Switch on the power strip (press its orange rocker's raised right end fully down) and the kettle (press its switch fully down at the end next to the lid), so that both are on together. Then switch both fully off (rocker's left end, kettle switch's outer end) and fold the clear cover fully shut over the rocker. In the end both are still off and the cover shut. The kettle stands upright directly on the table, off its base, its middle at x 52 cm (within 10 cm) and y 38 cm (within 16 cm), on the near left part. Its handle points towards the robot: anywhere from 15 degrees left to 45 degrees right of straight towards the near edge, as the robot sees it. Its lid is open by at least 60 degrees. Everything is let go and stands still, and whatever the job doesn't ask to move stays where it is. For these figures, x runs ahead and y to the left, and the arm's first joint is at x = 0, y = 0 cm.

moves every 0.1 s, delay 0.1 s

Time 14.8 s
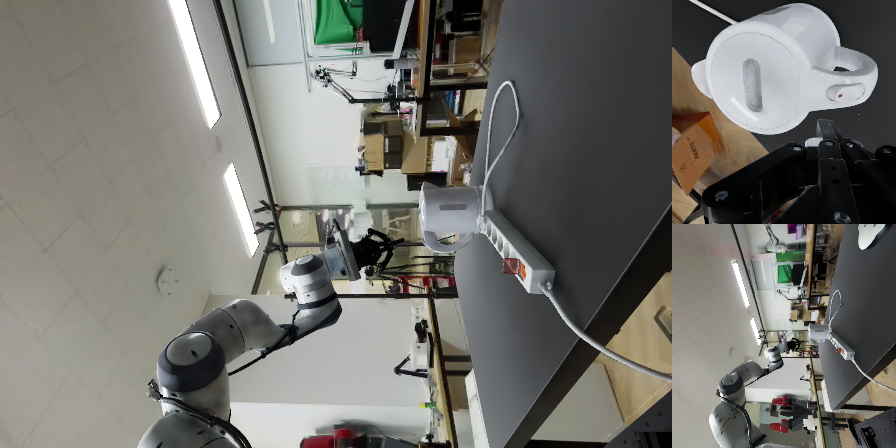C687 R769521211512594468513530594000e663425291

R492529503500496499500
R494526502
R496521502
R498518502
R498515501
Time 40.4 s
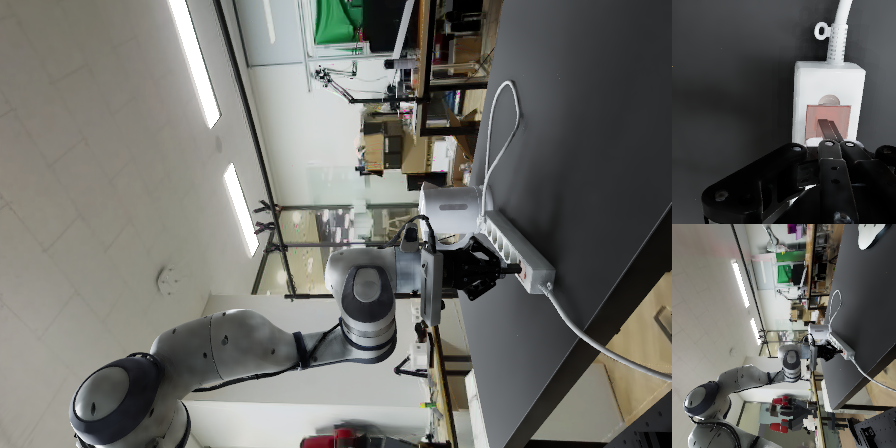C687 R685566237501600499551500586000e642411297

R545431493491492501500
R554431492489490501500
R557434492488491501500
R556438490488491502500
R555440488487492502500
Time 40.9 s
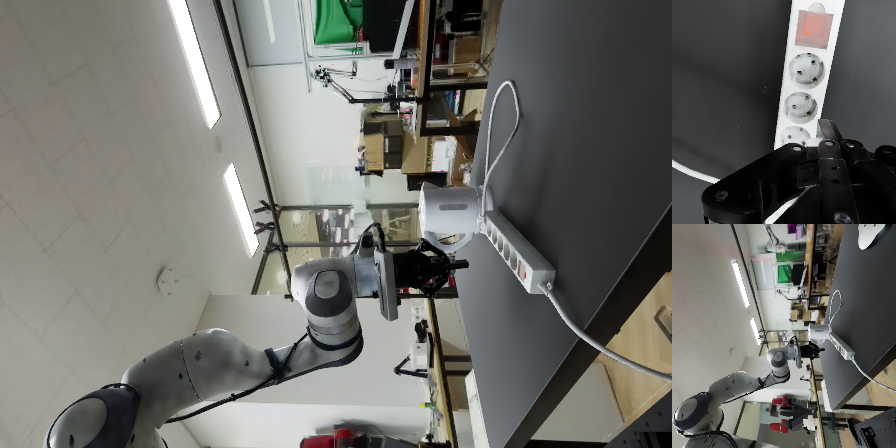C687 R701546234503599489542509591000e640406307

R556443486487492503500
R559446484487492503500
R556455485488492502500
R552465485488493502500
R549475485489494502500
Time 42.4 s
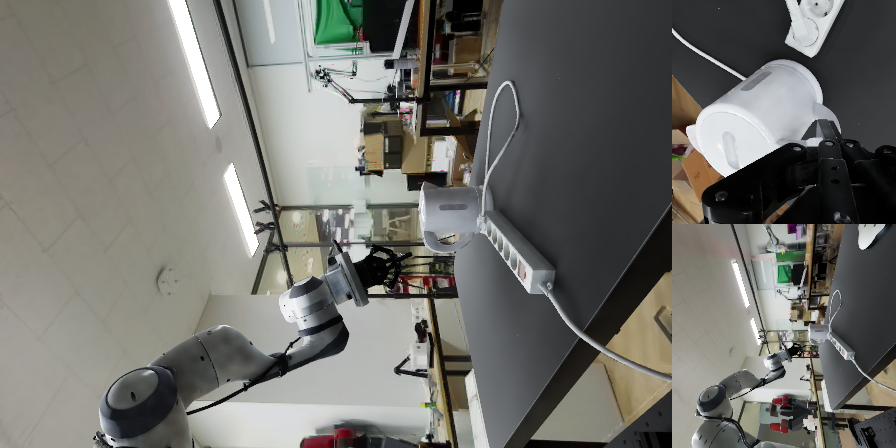C687 R752524223511591459514539591000e654413303

R533495484492499501500
R529493484492499501500
R526492485492500501500
R522492487493500501500
R519492488493501501500
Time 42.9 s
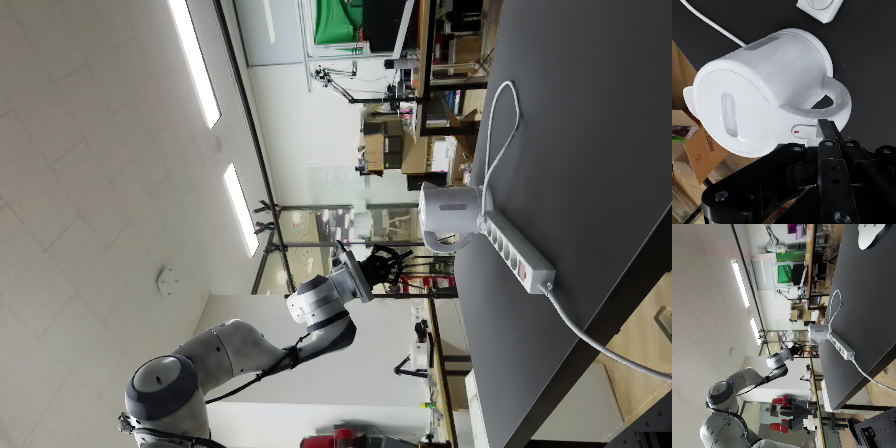C687 R761525220513589455510544589000e660417300

R517492489494501501500
R515492489494501501500
R515492489494501501500
R515492489494501501500
R512492490494502501500
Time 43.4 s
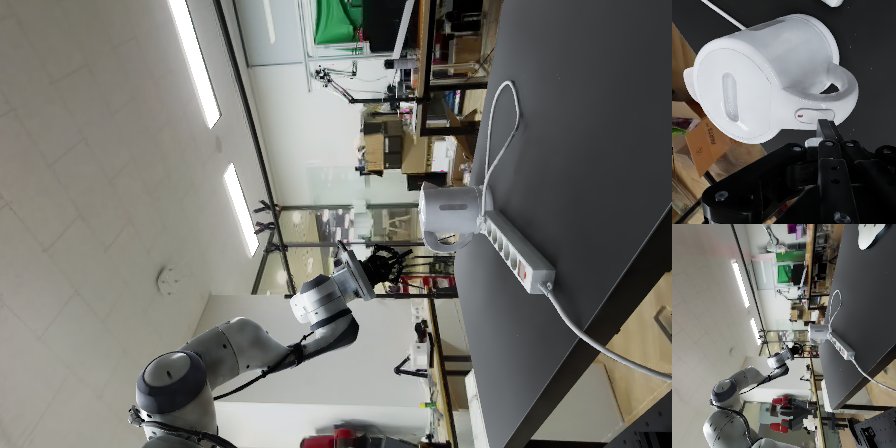C687 R765525219513588454508546589000e662419299

R509492490495502501500
R507491491495503500500
R506491491495503500500
R505490492495503500500
R505491492495503501500
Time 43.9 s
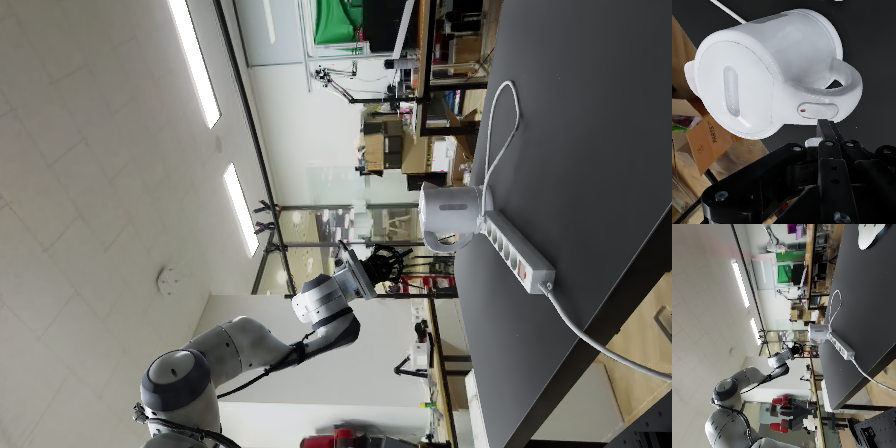C687 R766525219513587453508547588000e663420299

R505492494496502501500
R504495496
R502498498
hold
R499501499
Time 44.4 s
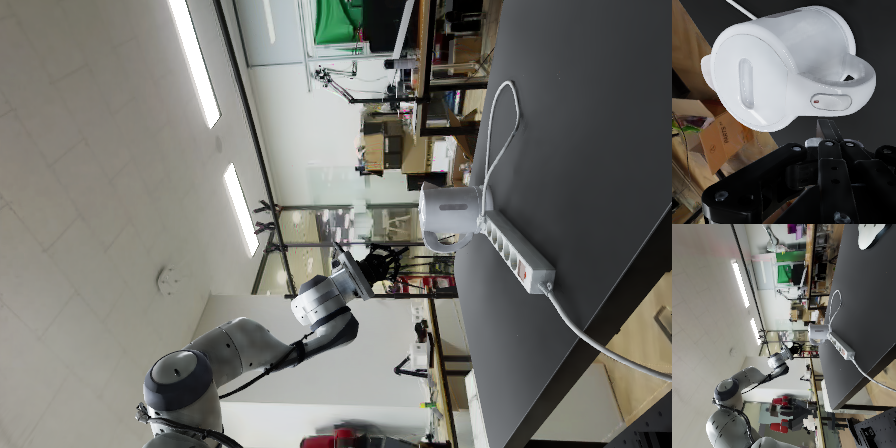C687 R768523217512585449509550586000e664420299

hold
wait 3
R500508500
R499515499
R500519499
R500520499
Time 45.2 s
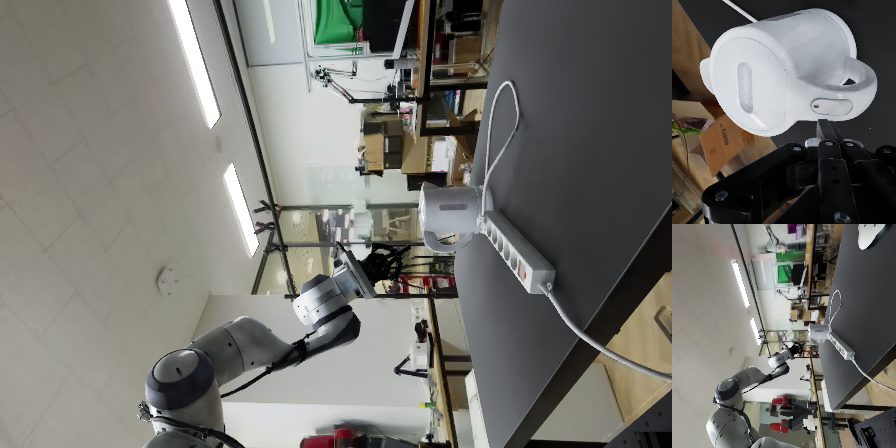C687 R767526216510585449509551586000e665421298

R502518500
R503514500
R504511500
R504509500
R504509500
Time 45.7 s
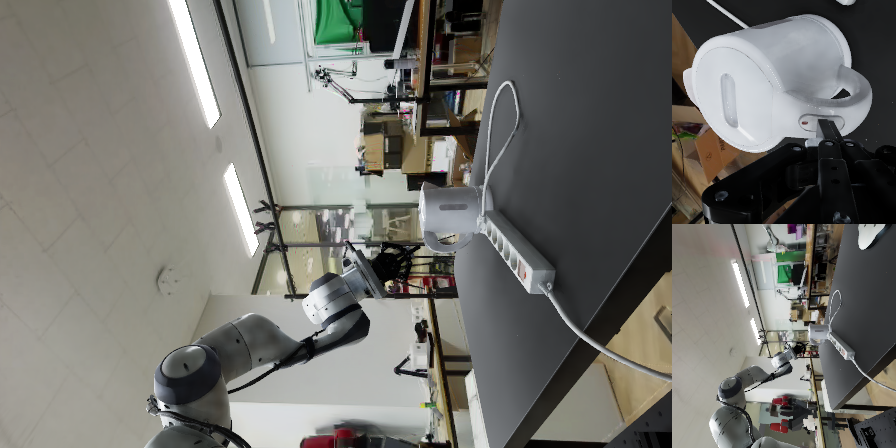C687 R767531216510585449509550586000e667423297

R504510500
R504508500
R504505500
R504502500
R503500500
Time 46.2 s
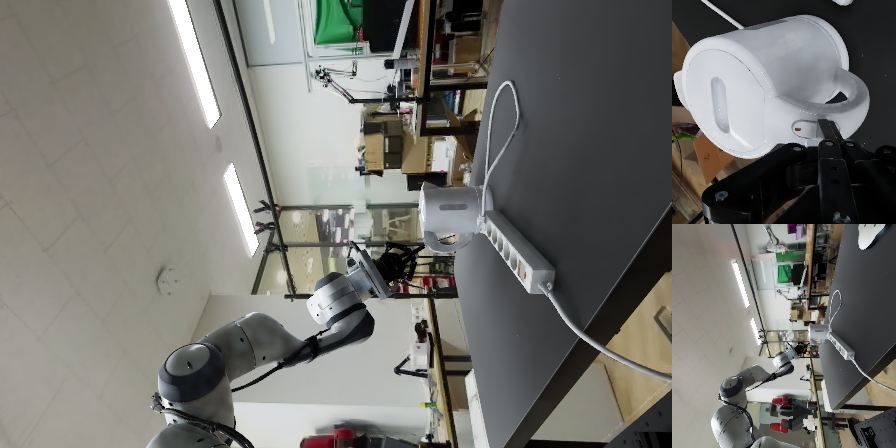C687 R767534216510585449509550586000e668424297

R502500500
hold
hold
hold
hold
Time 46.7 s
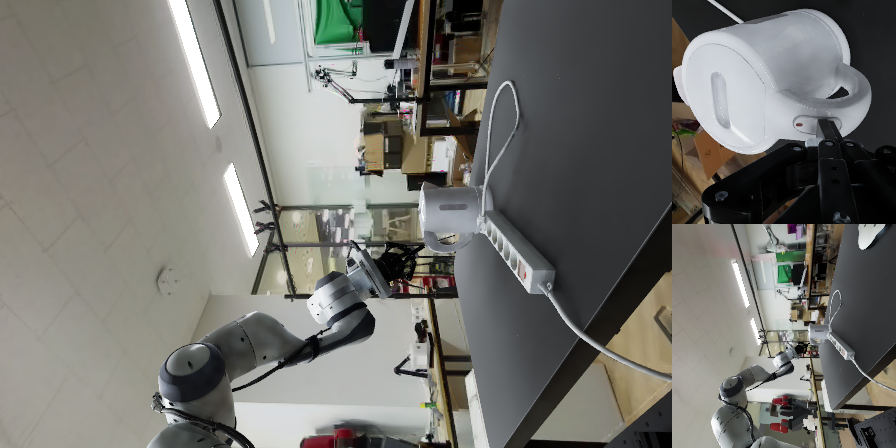C687 R768534216512585449509550586000e668424296

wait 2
R499505499
R499510498
R499512499
R500513500
R499514501
R499518502
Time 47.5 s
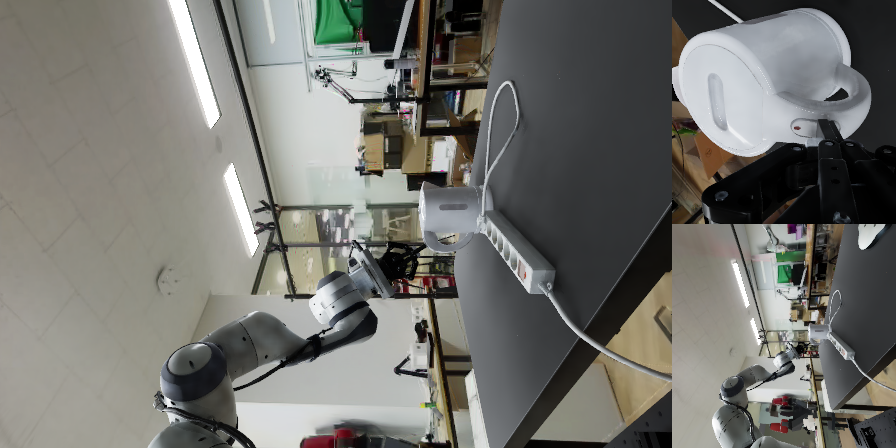C687 R768535216512585448509551586000e669425296

R499519503
R498521503
R497519507
R496516510
R495505511
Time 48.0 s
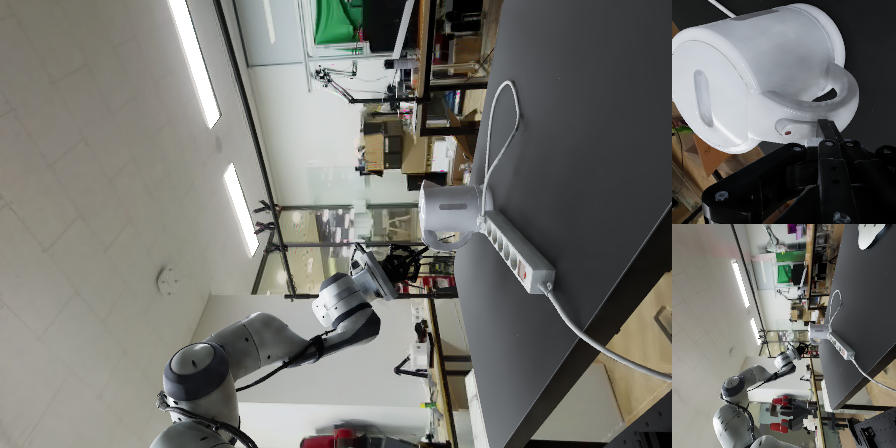C687 R769537218513585448509551586000e669426296

R500500500500500500500
hold
R500499498
R500499498
hold
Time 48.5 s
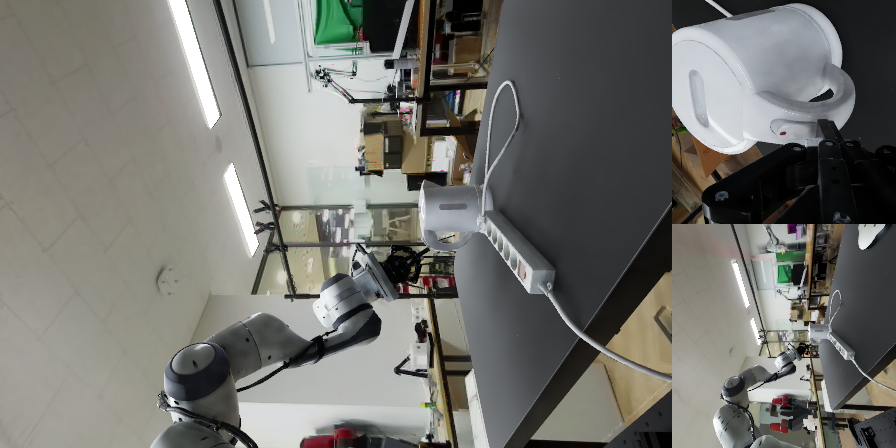C687 R769537218513585448509551586000e669425297

hold
R497482505
R495464510501500501500
R494465510
R492472511
R490485511503501502500
R488496511504501502500
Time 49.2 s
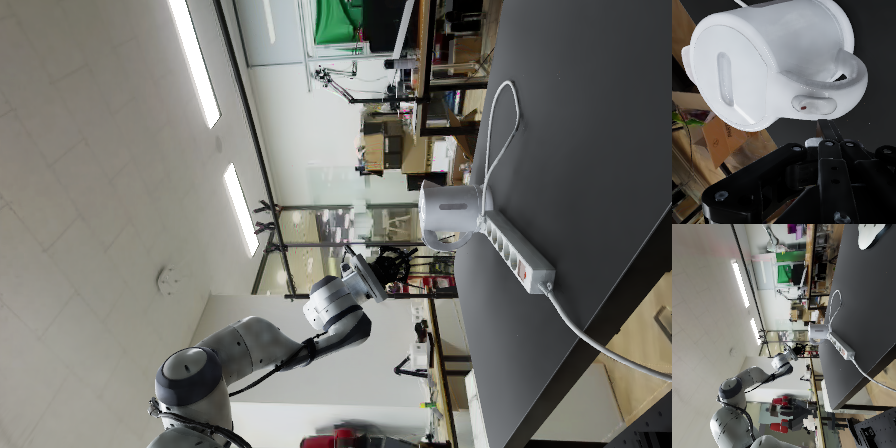C687 R771529218514583446509553584000e668423298

R488501510505501503500
R488501510505501503500
R490498508504500502500
R493496505
R494496503
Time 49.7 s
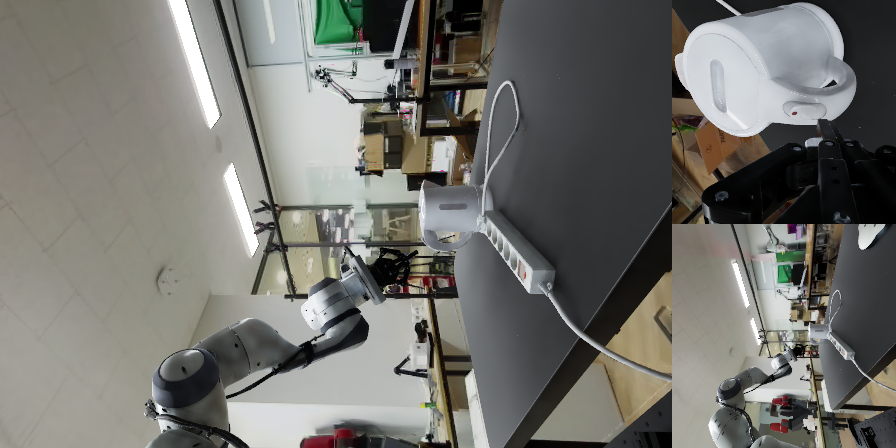C687 R769529220512585449509550586000e667422299

R496498501
hold
R501501500
R503502499
R503501499
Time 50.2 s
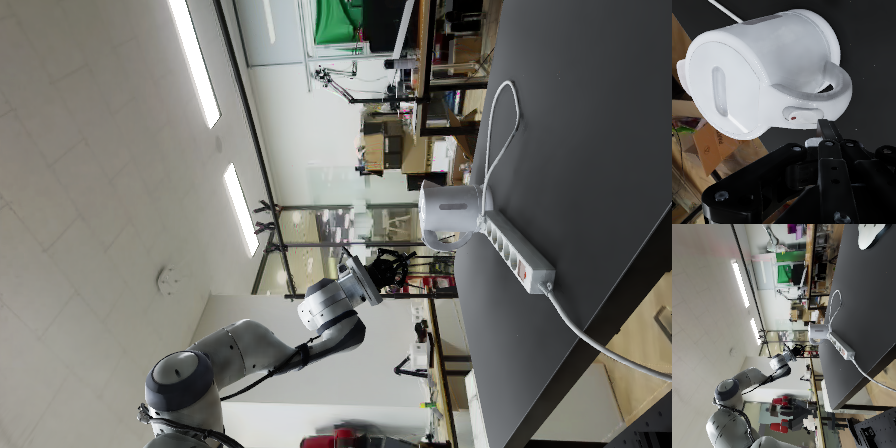C687 R767528221512586450509549586000e665420299

R503501499
R503501498
R503501498
R503501498
R503501498
R503501498
R503501498
R503501498
R503501498
R503501498
R502501499
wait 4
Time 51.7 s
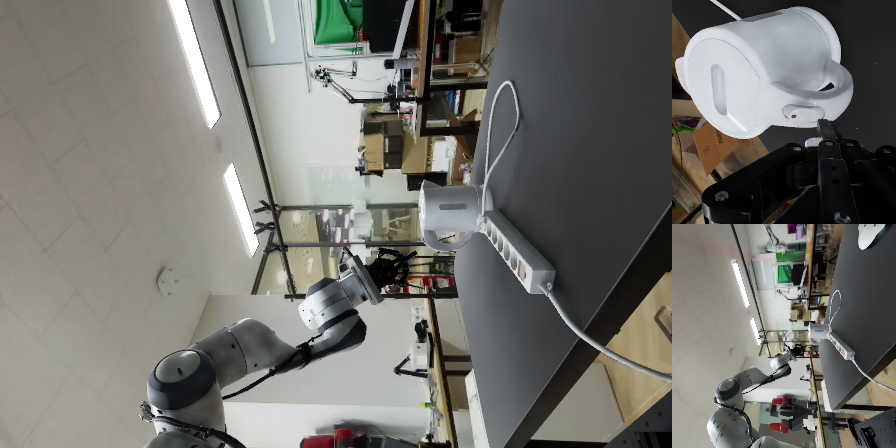C687 R768529220512586450509549586000e665421299

hold
R495502500501500496540
R491505500503500491540
R483509500507499484540
R473514501509499479531
R466515502511499476519
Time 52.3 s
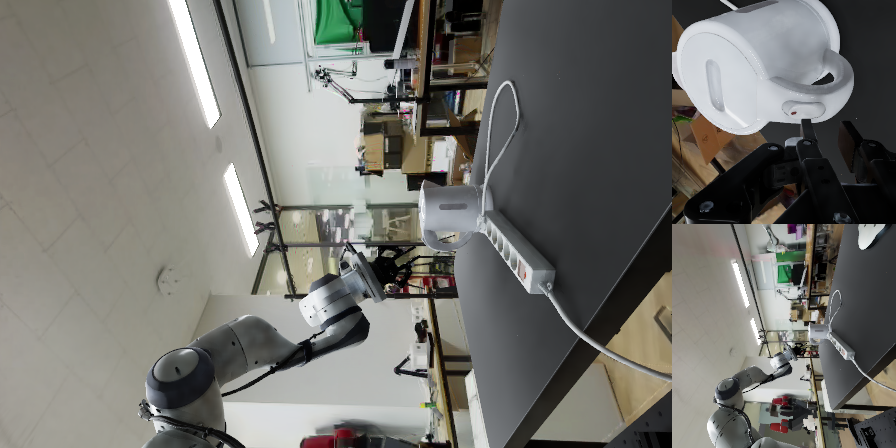C687 R768530219521585453511546588031e664421297

R462513505512499475507
R466512509512499475500
R472513512512499476500
R482520513512499476500
R492528512513499476500
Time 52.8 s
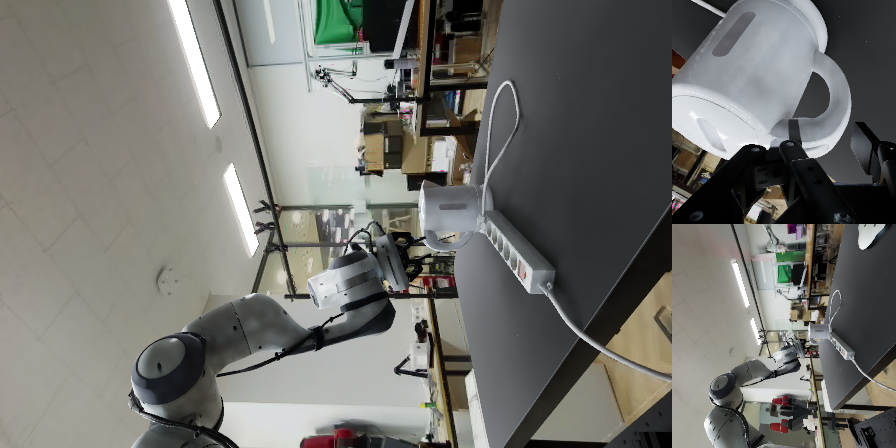C687 R759536217552578465521528594044e658423288

R500534510513499476500
R505534508512499479500
R508530506510499481500
R510518505507499487500
R511511505506499488500e491526471
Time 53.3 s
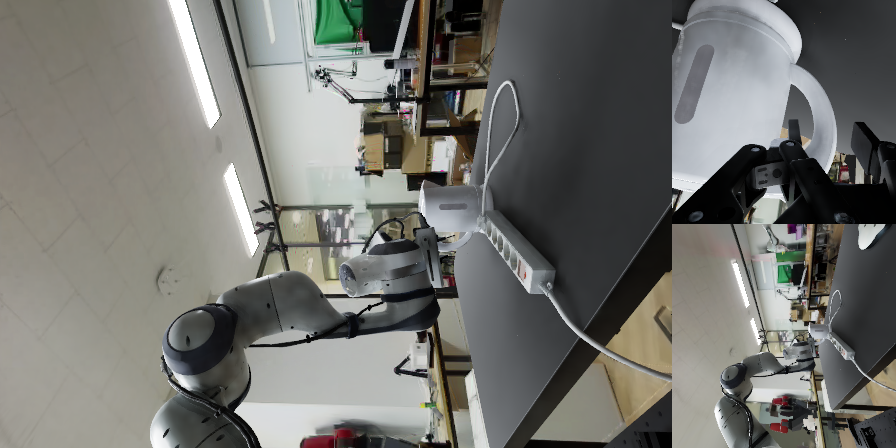C687 R757547218569567473525513596044e658433277

R511506505505499490500e480523469
R508504505505499490500
R505505504505499491500
R503508504504499491500
R505508506504498491500e475528472
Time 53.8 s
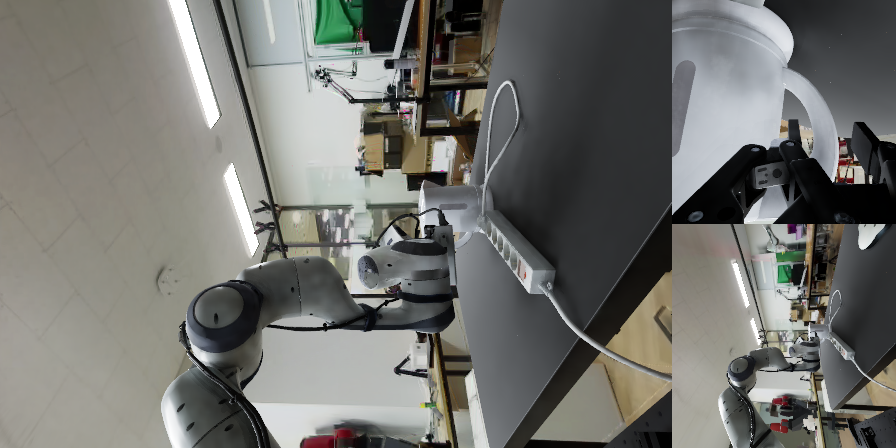C687 R760551217576560476526505596044e652443266

R507508508504498491500
R506505507503499493500
R505502507502499495500e487516487
R505499509502499496500e492509492
R505497511502498497500
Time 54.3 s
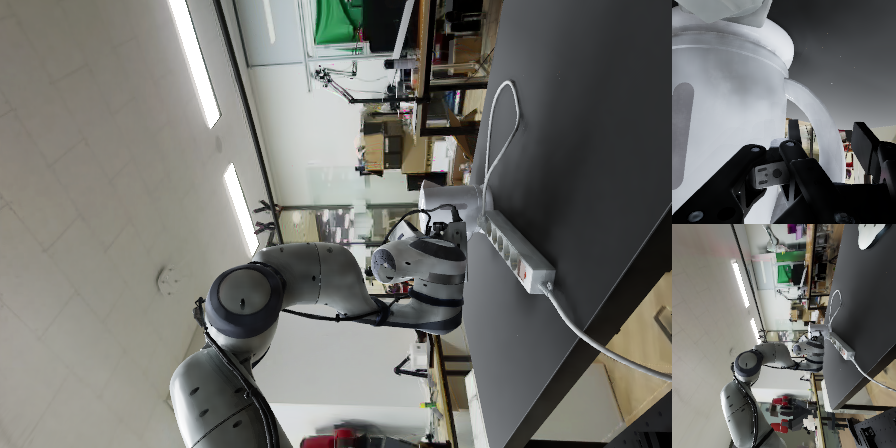C687 R760554216580556478525502597044e647450260

R503497511
R502498511
R501499510
R500500509
R498501507
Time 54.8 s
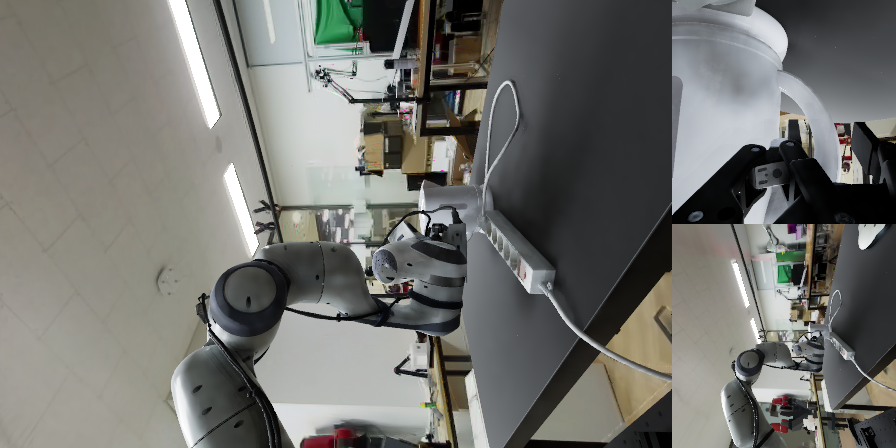C687 R762553217581554479525500597044e645451259

R497501505
R496501504
R497500503
R498500502
hold
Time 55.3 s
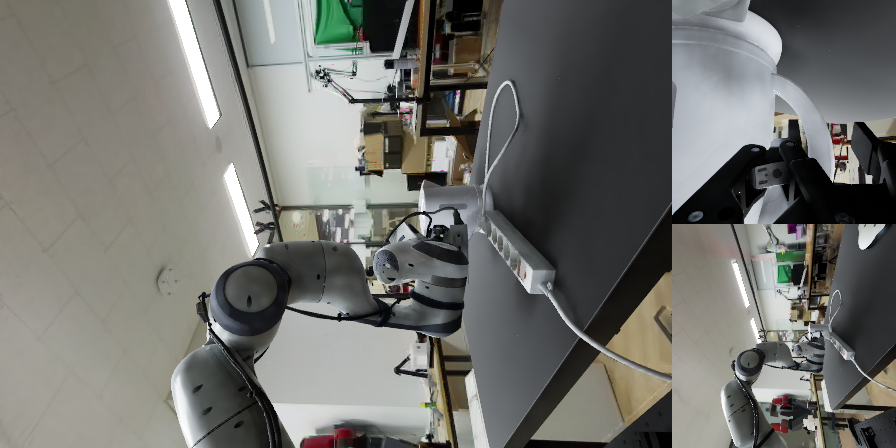C687 R761554219582554480524500597044e645451259

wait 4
R507499498
R515499497
R520499495
R523500492
R524501491
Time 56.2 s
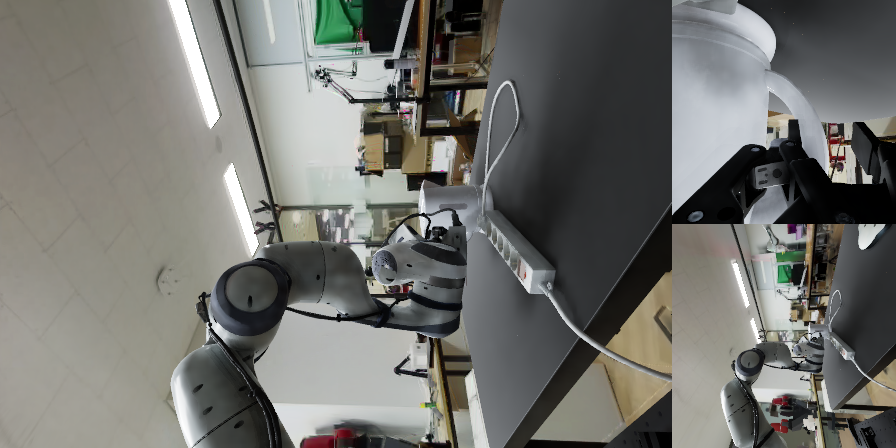C687 R763553219582555481523500597044e645451259

R520503491
R518504492e504515495
R517505492e502516494
R517505490
R516505489
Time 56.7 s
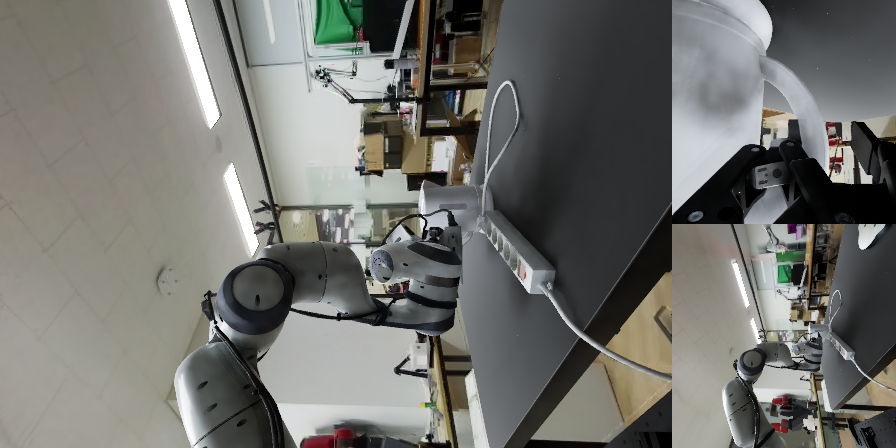C687 R768552219581555482522500598044e646452259

R515505487500503499500
R513506488499503499500
R511506489
R509506491e504510497
R509505492e503510498
